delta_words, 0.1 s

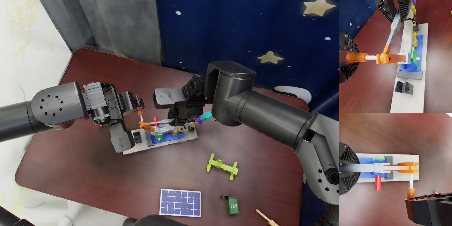R 13 816 288, -36 93 -8, -23 0 97, 12. L -102 788 324, 29 89 34, -91 37 -20, 13. Camera 969, 0 93 36, 100 0 0

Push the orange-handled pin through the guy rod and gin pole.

R right 1 tipaway 0 close 12 L up 1 near 2 tipaway 0 close 13
